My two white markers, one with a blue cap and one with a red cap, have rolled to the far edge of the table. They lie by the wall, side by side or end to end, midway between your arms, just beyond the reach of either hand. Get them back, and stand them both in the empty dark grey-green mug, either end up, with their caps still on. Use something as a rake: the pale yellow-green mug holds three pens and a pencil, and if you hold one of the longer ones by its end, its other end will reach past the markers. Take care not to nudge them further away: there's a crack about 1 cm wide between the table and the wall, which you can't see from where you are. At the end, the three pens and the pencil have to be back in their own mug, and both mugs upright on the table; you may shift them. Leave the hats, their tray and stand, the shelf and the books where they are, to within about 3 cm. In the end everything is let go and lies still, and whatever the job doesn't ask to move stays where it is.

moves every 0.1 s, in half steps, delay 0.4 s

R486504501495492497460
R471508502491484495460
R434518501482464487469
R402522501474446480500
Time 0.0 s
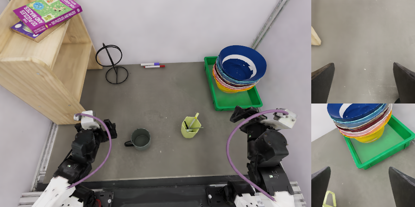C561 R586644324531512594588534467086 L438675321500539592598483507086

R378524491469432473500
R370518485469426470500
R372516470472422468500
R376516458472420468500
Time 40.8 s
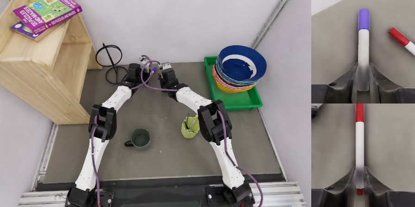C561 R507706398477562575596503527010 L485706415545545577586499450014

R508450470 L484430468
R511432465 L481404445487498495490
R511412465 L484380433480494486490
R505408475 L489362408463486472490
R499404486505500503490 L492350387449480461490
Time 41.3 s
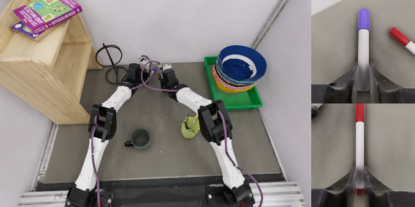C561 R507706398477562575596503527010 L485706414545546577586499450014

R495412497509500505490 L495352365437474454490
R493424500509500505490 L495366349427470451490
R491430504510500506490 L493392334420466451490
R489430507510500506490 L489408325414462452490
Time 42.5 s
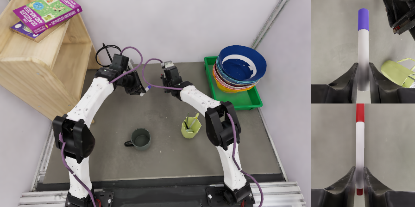C561 R510696391478565572596502527010 L482672361548579537582444514014

R499506506 L476446319411438483490
R499508506 L476450322411438485490
R500510504 L480458354425446489490
R500510504 L485466383439456490490
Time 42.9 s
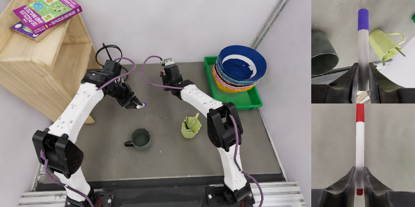C561 R509692391477563574596503527010 L479663337548586517567451556014

R502514501 L492474426459470490490
R502514501 L495484453473482491490
R503516499 L496486470483488493490
R501516498 L495488476490492494490
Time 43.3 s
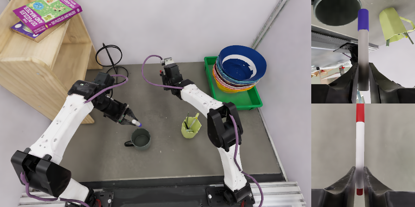C561 R509691392477562575596503527010 L476658315549587499547474584014

R501514498 L495488476490494494490
R501510498 L495488476491494495490
R501504498 L496488479494496494490
L497488485
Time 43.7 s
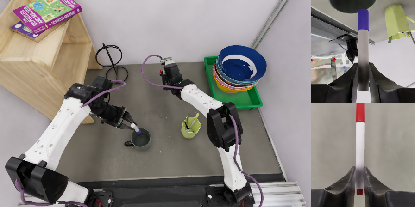C561 R509691392477562575596503527010 L476656311551586494539483590014

L500492493
hold
L502504501
L499506502
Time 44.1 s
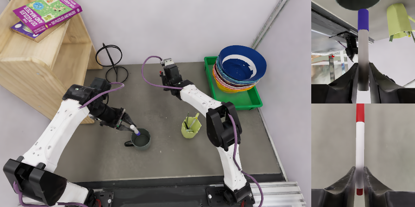C561 R509693392477563574596503527010 L475655309552585492537485592014

L499504502
L501504503
L501502503
hold
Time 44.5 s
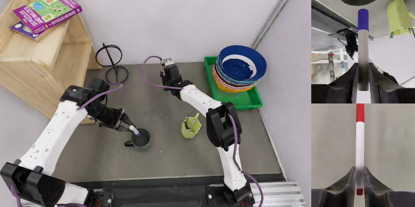C561 R509693392477563574596503527010 L475654308553584493536485592014

L501502503
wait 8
L503510511504500500490
L505518519508500498490
L509542521510500499490
L511564520508500498490
L513584517507500500490
L515590518508500498490
L516592516507500500490
